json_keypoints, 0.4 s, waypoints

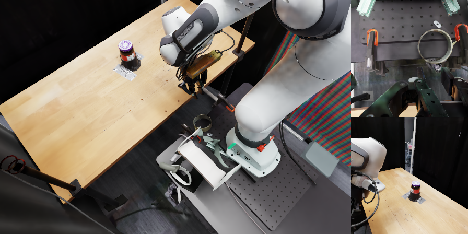R 250 33 126, -45 -2 -89, 0 100 -3, 30. Camera -88 427 913, 36 -29 -89, -64 -77 -1
{"arm": {"points": [303.8, 36.3, 233.4, 250.1, 8.4, 126.8, 250.1, 58.4, 125.5]}}

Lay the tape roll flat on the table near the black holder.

{"arm": {"points": [234.7, 20.1, 125.0, 179.2, -4.4, 18.5, 179.0, 45.9, 18.9]}}
